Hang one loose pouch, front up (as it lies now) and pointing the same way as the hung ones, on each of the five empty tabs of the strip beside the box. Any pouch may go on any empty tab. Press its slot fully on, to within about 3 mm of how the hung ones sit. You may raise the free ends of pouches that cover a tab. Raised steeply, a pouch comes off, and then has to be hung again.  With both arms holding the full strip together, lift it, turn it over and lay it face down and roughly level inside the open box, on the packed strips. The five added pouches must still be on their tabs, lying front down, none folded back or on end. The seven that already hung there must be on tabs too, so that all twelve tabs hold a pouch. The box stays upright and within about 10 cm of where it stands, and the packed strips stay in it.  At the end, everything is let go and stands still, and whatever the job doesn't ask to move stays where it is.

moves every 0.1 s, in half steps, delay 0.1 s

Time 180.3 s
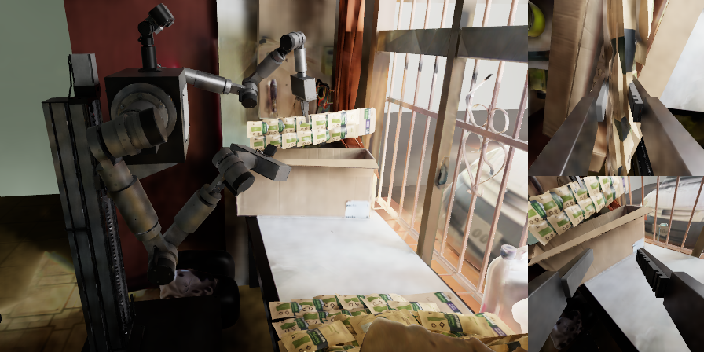C520 R512593528547532582581523445044e437625456 L540582626513599506525503403017e484549646

L496504501
L496504499
hold
hold
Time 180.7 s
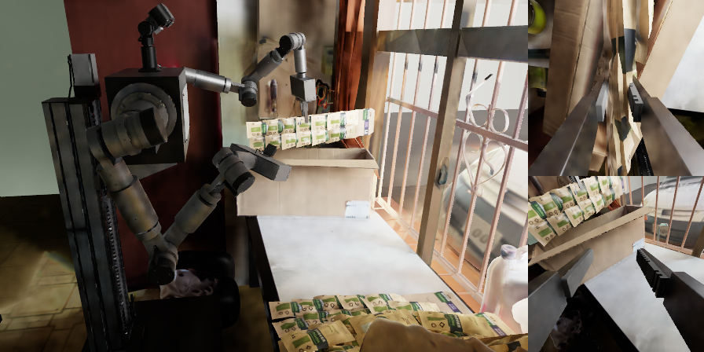C520 R512593528547532582581523445044e437625456 L540583626513599506526503404017e483548648

hold
hold
hold
hold
